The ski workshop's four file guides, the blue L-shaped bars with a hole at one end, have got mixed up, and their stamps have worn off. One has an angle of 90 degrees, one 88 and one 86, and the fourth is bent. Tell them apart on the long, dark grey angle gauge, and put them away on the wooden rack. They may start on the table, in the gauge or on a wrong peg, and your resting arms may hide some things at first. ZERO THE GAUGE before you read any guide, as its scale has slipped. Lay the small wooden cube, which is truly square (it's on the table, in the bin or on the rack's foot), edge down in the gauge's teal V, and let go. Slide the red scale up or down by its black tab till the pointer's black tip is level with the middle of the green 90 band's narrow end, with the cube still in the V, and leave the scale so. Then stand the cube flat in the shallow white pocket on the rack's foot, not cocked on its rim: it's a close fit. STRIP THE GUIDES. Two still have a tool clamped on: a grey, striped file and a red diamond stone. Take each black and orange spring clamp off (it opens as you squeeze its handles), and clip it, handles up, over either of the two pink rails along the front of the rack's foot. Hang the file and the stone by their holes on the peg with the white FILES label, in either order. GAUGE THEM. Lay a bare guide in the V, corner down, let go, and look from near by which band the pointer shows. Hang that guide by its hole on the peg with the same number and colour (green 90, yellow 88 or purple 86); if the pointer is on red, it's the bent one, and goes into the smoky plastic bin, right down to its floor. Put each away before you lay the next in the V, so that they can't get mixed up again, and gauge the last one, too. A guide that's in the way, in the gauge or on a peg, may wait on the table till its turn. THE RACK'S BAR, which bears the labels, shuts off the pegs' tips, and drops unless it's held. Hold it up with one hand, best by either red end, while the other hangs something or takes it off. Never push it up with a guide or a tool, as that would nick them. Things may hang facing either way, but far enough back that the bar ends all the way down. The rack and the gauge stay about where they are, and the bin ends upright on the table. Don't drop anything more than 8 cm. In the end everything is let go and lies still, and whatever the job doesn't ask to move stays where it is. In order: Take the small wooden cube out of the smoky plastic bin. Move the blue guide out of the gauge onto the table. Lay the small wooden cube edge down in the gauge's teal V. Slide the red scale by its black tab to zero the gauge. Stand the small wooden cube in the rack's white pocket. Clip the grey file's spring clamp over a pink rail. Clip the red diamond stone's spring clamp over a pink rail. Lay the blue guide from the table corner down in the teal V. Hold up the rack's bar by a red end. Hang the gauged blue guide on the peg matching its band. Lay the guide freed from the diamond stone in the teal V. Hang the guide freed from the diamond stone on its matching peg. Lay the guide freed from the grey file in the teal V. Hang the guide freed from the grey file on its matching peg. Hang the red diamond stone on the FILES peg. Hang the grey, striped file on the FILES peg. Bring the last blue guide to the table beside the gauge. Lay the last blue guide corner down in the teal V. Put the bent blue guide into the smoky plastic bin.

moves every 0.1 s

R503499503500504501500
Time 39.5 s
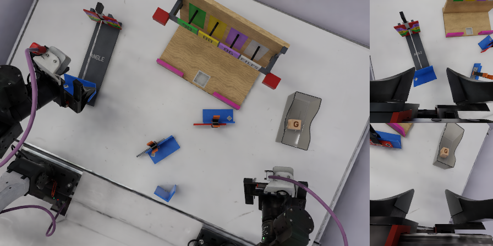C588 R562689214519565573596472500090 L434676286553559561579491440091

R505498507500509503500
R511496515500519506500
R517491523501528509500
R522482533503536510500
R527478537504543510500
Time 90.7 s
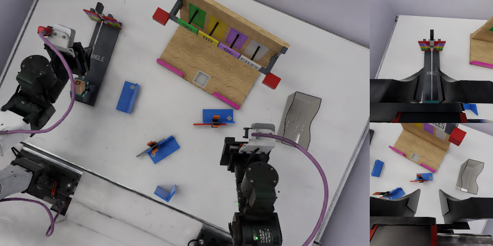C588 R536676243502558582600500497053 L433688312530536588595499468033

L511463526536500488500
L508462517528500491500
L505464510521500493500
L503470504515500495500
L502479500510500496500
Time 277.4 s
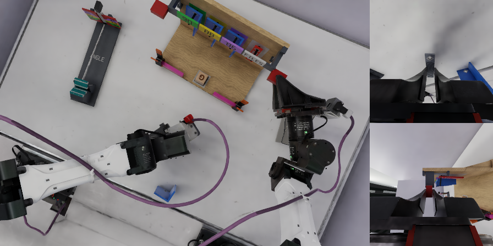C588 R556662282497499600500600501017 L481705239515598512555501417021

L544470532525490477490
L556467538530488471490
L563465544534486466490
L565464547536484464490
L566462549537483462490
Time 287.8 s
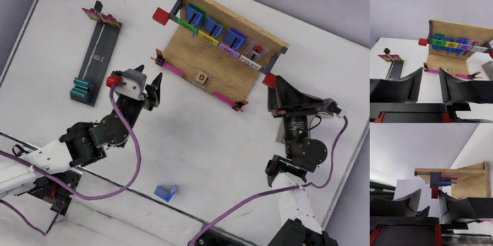C588 R556669282497496600502600504050 L478663289537518591593492463049

R498514498497500501500 L406522498480494511507
R499515498496500501500 L406523496480495512505
R499515499496500501500 L406526494479495512507
R500513499497500501500 L407528492478496513500
R500509500 L409528490477497513505
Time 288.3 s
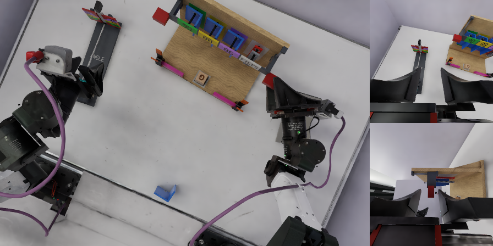C588 R556672282498498600501600502050 L441661294524534591597491477058

R500505500 L411529489476498513500
L418528488476500512500
L426521488478502511500
L445513488482505508500
L460507489486507506500
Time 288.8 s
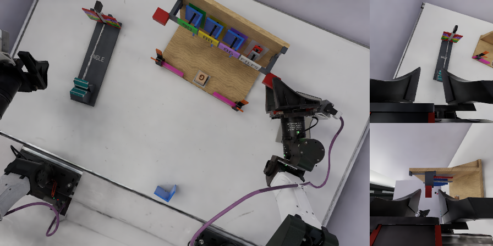C588 R556673282498499600500600501050 L407665295509555583600497491060

L472506490488507504500
L475506492489506504500
L484506493492505503500
L493505493494505503500
L502504494496506502500
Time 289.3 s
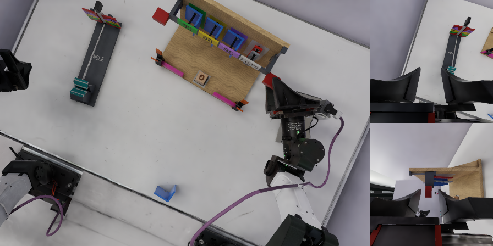C588 R556673282498499600500600501050 L398666294509562578599498490060

L504503495497505501500
L503502496498504501500
L503501497499503501500
L502501497
hold
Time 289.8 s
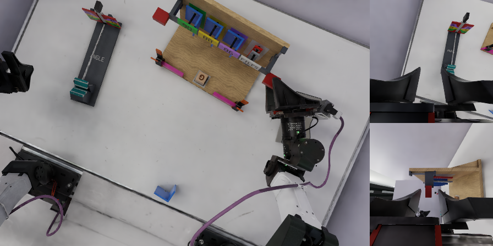C588 R556673282498499600500600501050 L399667293511563577599499486060

hold
hold
hold
hold
hold
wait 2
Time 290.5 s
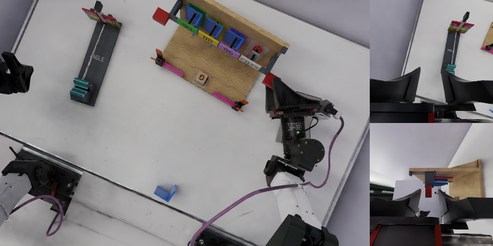C588 R556673282498499600500600501050 L399667292511563577599499486060

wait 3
R501499491
R502499482
R502499474
R502495468500499498500
R497485469501495493500
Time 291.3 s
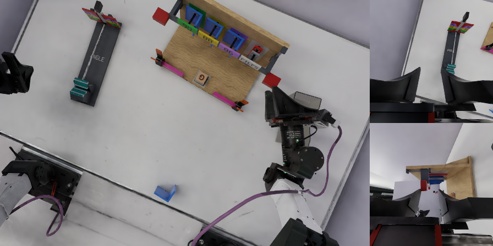C588 R557676275499502600499600498050 L399667292511563577599499486060

R490480471500490489500
R480481470497482483500
R473488466491476479500
R466495460486470474500
R462497456483467471500
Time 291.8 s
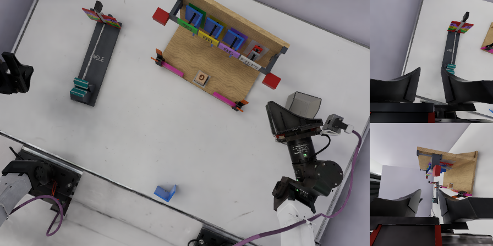C588 R552667265480507598525597498050 L399667292511563577599499486060

R457500454482464470500
R453507450480463470500
R446520445477462470500
R440526440475461469500
R430525435475458467500
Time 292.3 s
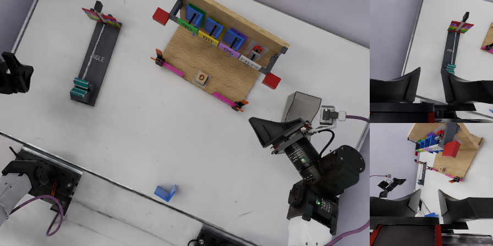C588 R541666254455534583560580499050 L399667292511563577599499486060

R427522431477457465500
R432521429478459464493
R440522429478462464493
R451522432478466465492
R458520436479468464500
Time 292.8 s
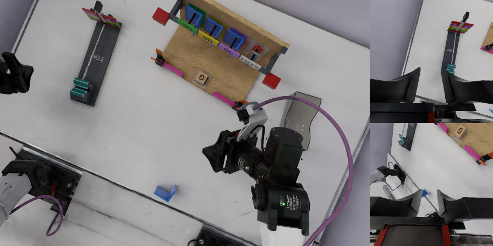C588 R515670236444568547583551525042 L399667292511563577599499486060

R461518439480469464495
R464518442480470463500
R467520444480472463500
R470520445480473462500
R474516447482474462500
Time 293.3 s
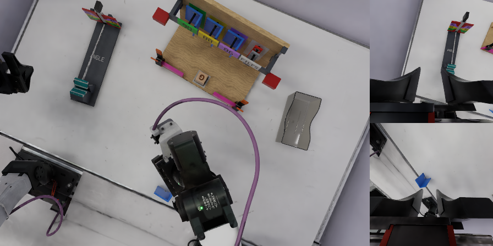C588 R495674219464592514580523556038 L399667292511563577599499486060

R478512450483476463500
R484513456485479465500
R490515459486481466500
R498521465487484469500
R502525470488486471500
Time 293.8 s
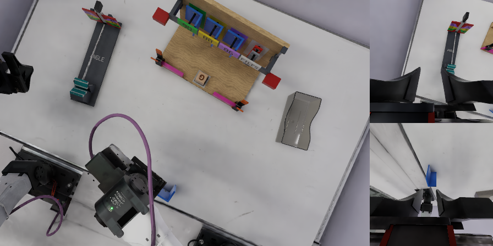C588 R482681208495600495561507579038 L399667293511563577599499486060

R508522476490489475500
R510517481492492479500
R512506486495495485500
R513498489496498489500
R514494491497499491500
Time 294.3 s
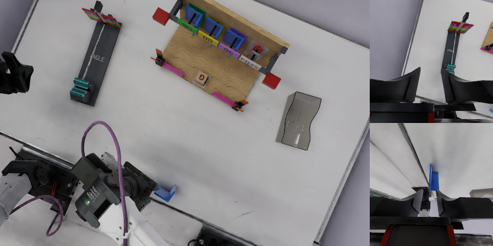C588 R481687205509599491555503584038 L399667293511563577599499486060

R514494490496500491500
R514494490496500492500
R514494489496500492500
R512495490496500492500
R510496491496500494500
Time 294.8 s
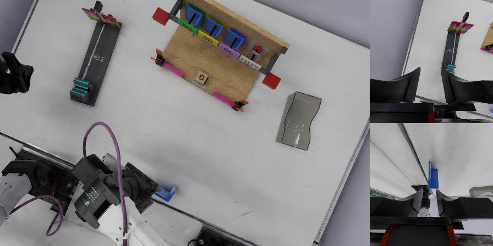C588 R483686204513599490554501584038 L399667293511563577599499486060

R507498493497500495500
R505499495498501497500
R503500498
hold
hold
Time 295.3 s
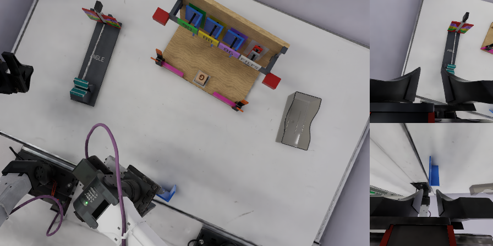C588 R484685203516598488554501584038 L399667293511563577599499486060

hold
hold
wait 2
R501507500500499500500
R502514500500498500500
R502521500
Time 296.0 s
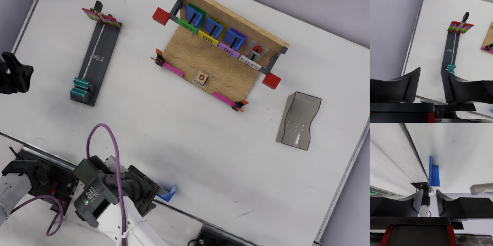C588 R485687202517598487555501584038 L399667293511563577599499486060

R501526501
R498525503
R496524504502498502500
R496517505502498502500
R496511504502498502500
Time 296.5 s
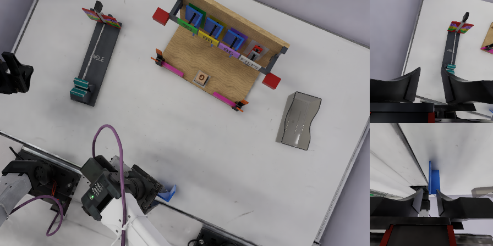C588 R485694202518597487555501584038 L399667293511563577599499486060

R497506503
R498504502
R499504501
R499504501
R499503501
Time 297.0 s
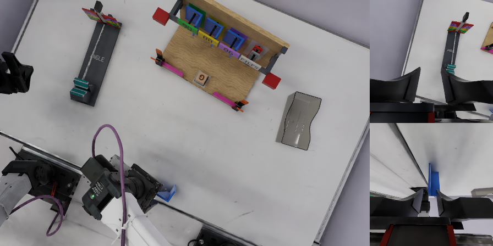C588 R485695202517598488554501584038 L399667293511563577599499486060

hold
hold
hold
hold
R501499500500500500462
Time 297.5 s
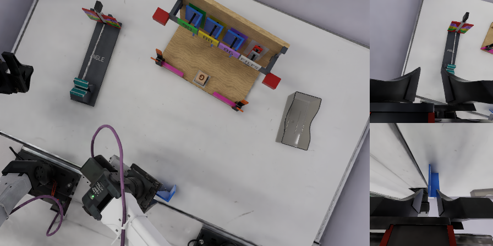C588 R485695203517598489553501585031 L399667293511563577599499486060

R501499500500500500462
R501499499500500500475
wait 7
R501491500
R501482499
R500475500
R499468501501499501496
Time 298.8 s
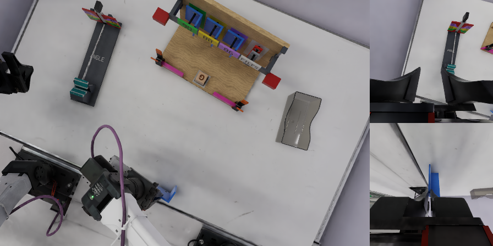C588 R485694203517598488553501585005 L399667293511563577599499486060

R495466506504498504496
R494468509506496506496
R491472514511493510496
R486475520515490513496
R478476530521486519496
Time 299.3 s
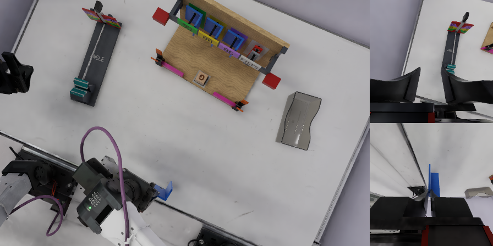C588 R482687206509600498548498588005 L399667293511563577599499486060

R470478539527483525496
R465479546531480528496
R460478552533479531496
R453476558536478533496
R449475563537478535496
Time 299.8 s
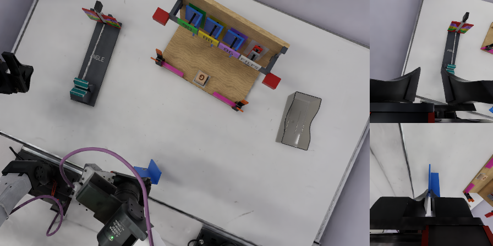C588 R475684217479594525528481594005 L399667293511563577599499486060

R444473568538478536496
R440469574538478538496
R433465580539478540496
R428461583541476541496
R424460586540477540496
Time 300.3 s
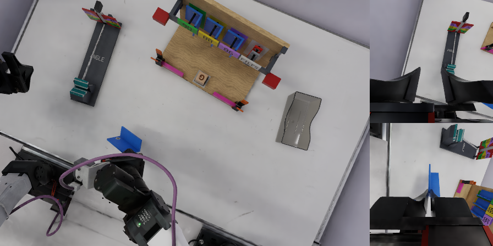C588 R462686238444569545517457589005 L399667293511563577599499486060

R422463588539478538496
R428467580535480534496
R435465571532482531496
R444452560530484528496
R449440554529487527496
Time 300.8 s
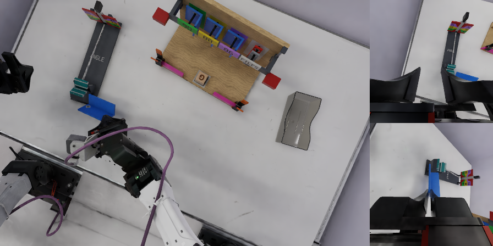C588 R444695261422544545514442581005 L399667293511563577599499486060

R459443545526489525496
R465452538523490522496
R470462531521491520496
R476470526519493517496
R481474521517495515496
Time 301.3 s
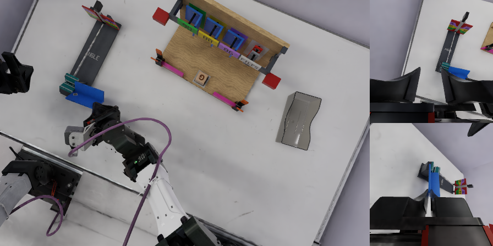C588 R437696269416531544516436575005 L399667293511563577599499486060

R483477517515495513496
R485473514514495512496
R487472513512496511496
R489471512511497510496
R489471511511497510496
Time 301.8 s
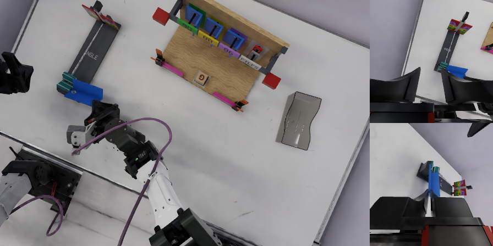C588 R436697271415527544517434573005 L399667293511563577599499486060

R490471511511497510496
R490471512511497510496
R490471510510497509496
R489470508509497508496
R491470507509498508496
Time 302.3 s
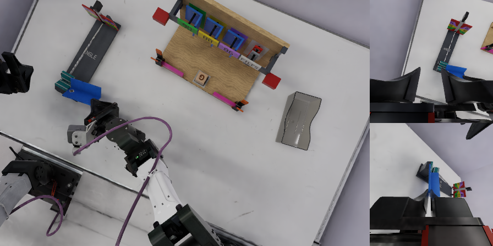C588 R435697272413523543518433572005 L399667293511563577599499486060

R493472507508499507496
R496479506507500505496
R500492503503501502496
R503504500
R504509499497502498496
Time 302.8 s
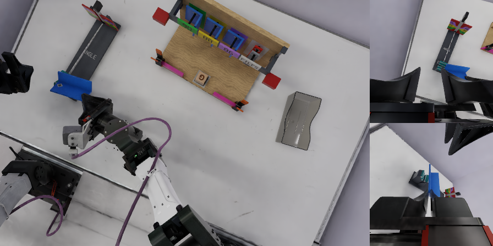C588 R432688274411512543522428566005 L399667293511563577599499486060

R504510499497501497496
R504510499497502497496
R504509499497502497496
R503509498497501497496
R504508499497501498496
R503507499
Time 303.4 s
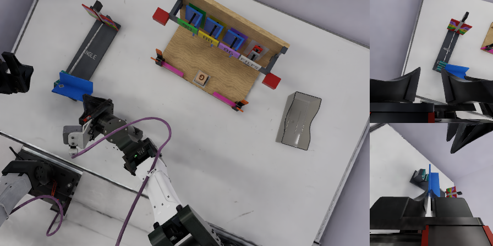C588 R432689274411515543521429567005 L399667293511563577599499486060

R502504499
R501502499
hold
hold
R500498500
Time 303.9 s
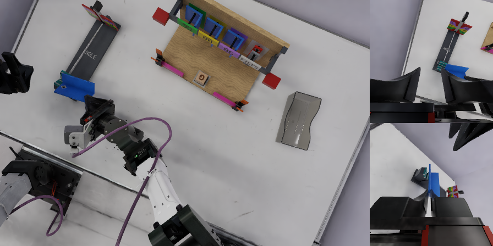C588 R433691274411516543520430568005 L399667293511563577599499486060

R500497500
R500497500
R500502500
R500508500
R500513500501499501496
R499517501502498502496
R499520502502498502496
R500523502501498502496
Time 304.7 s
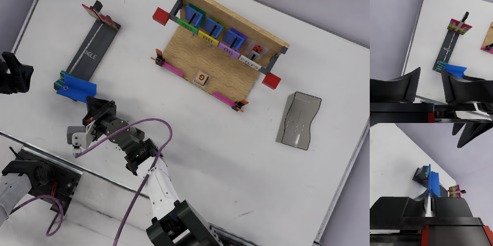C588 R433695273411516543520430568005 L399667293511563577599499486060

R500516501501498502496
R500507502502498503496
R499503500502498502496
R498502500501498502496
R498504500501498501524
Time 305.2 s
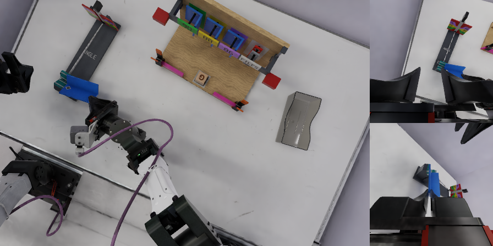C588 R433697274411515544521429567006 L399667293511563577599499486060

R499505500500498501524
R499504500500498501521
R500507500
R501508500
R501507500
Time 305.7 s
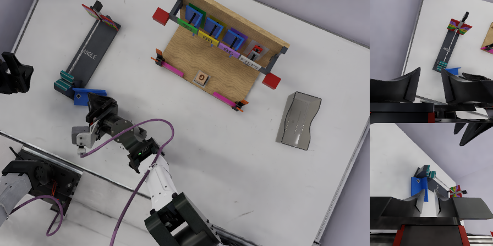C588 R433697274410512542521428566028 L399667293511563577599499486060

R500505499
R500502500
R500502500
hold
R500502500
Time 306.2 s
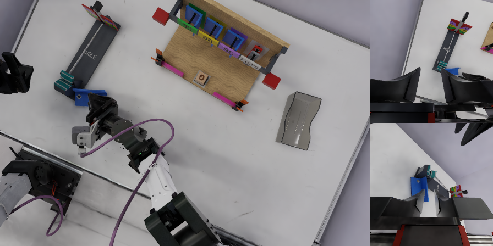C588 R433698274410513542521428567028 L399667293511563577599499486060

R500502500
hold
hold
hold
hold
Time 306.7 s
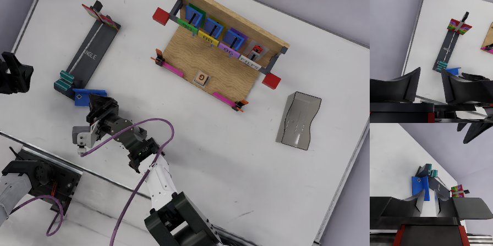C588 R433699274410514542520429568028 L399667293511563577599499486060

R499497501
R499497501
R500497501
R500498500
R500499500
hold
R501497502496498502500
R502497504491496503500
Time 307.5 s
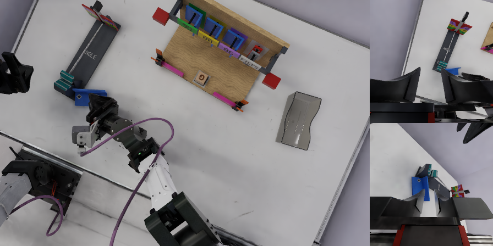C588 R433698274410514541521430569028 L399667293511563577599499486060

R504495506484493505500
R505496507479491506500
R506500504474489506500
R504504500472488506500
R504512496470486506500
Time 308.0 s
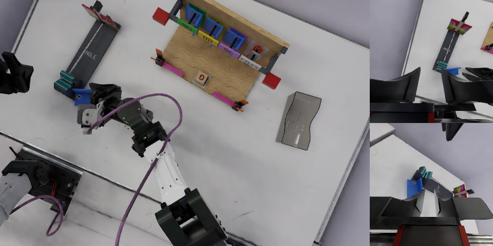C588 R435693280406512532521448582028 L399667293511563577599499486060

R504518494468486506500
R506521494468486505500
R507520494468486505500
R507518494469486506505
R508517494469486506506
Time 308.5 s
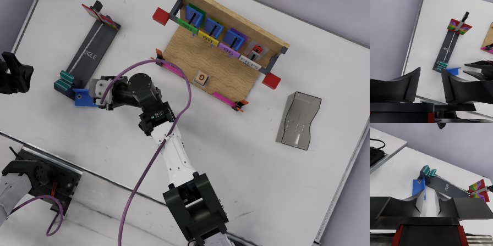C588 R437696282402511516514478597030 L399667293511563577599499486060

R507516492473487505505
R506515491476488504500
R503511489483491502500
R501508489489493501500
R500506489493495500500
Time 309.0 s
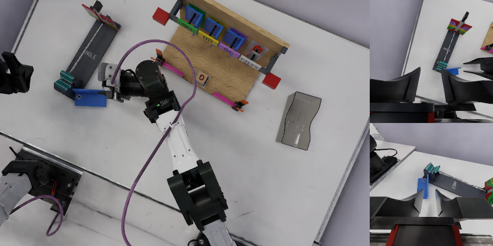C588 R439699281401509506506498600033 L399667293511563577599499486060

R500505492495496500500
R500505493497497500500
R500505494497497500500
R501506495
R501506496
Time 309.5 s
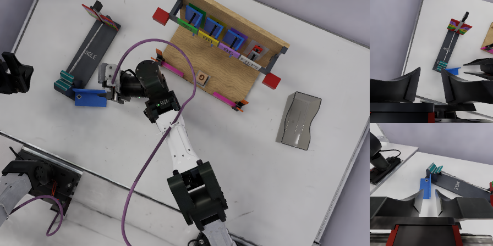C588 R439699280400508503503501600033 L399667293511563577599499486060

R501505498
R501503500
hold
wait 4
R499505501
R498510501
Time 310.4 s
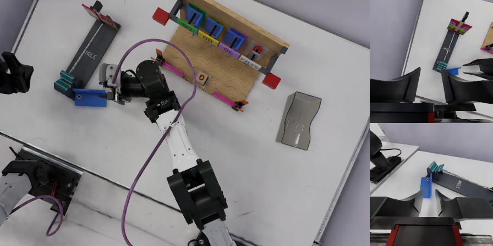C588 R439701279400509502502503600033 L399667293511563577599499486060

R498515502
R496517502
R495515503
R494511504504500501500
R494508505504500501500
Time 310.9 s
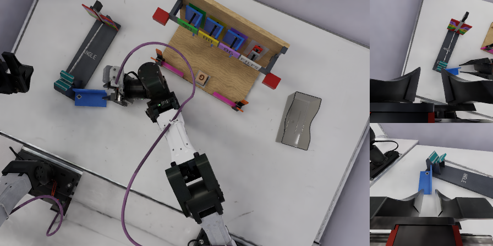C588 R439710279401510502503507600033 L399667293511563577599499486060

R493507504505500501500
R494503504505500501500
R494499503505500501500
R495495503505500501500
R495493503506500501500
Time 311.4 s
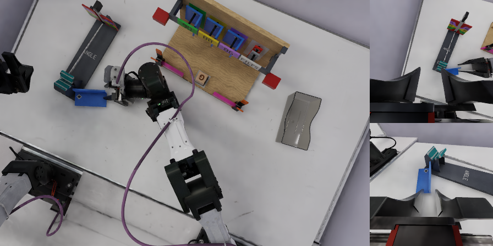C588 R439713279401511502503508600033 L399667293511563577599499486060

R495493503505500501500
R495493503505500501500
R496493503505500501500
R497495503505501501500
R498497502503501501500
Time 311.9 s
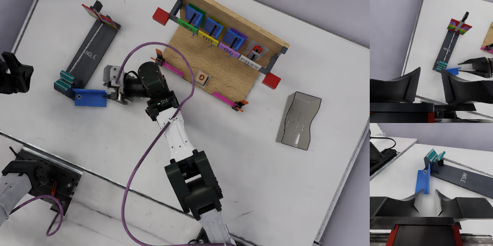C588 R439712280400510502503504600033 L399667293511563577599499486060

R498498501
hold
R499501498
R499502497
R499502497
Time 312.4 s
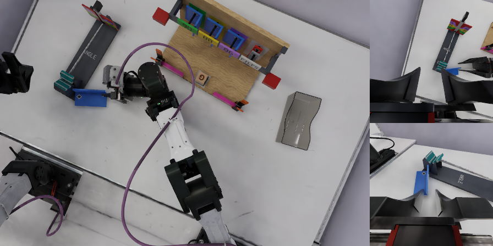C588 R438711281400509503504502600033 L399667293511563577599499486060

R499502497
R500502497
R501502498
R501502498
hold
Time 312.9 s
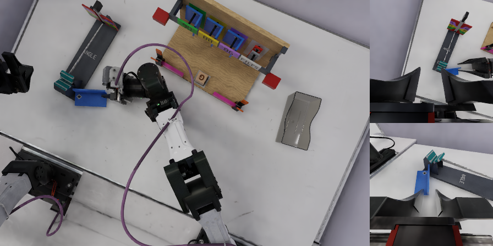C588 R438712281400509503503502600033 L399667293511563577599499486060

hold
hold
hold
hold
hold
hold
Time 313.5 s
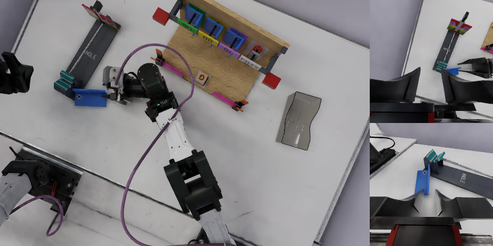C588 R438712280400509503503503600033 L399667293511563577599499486060

R500498501500500500466
R500498501501500500466
R500498501501500500478
hold
hold
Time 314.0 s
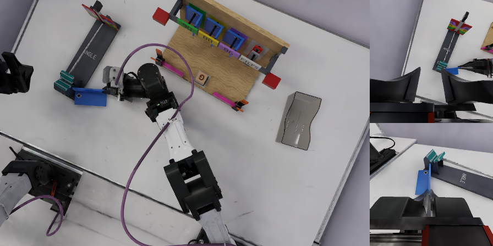C588 R438712280400509503503503600005 L399667293511563577599499486060

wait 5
R505494500
R509489500
R514483500
R518478499
R524469499497500500496
R531460499494501501496
